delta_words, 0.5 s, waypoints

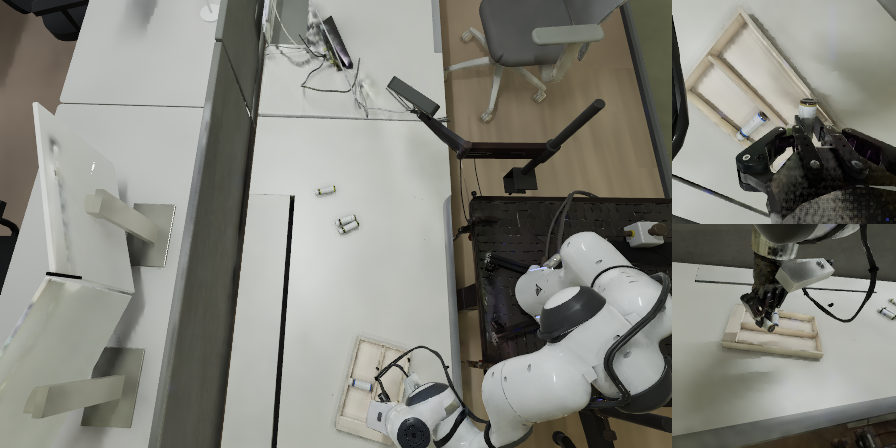R 165 1239 -193, 1 100 -1, 53 -2 -85, 23. Camera 1325, 0 95 30, 100 0 0

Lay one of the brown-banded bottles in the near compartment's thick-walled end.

R left 14 down 33 near 20 tipaway 1 ccw 2 close 23
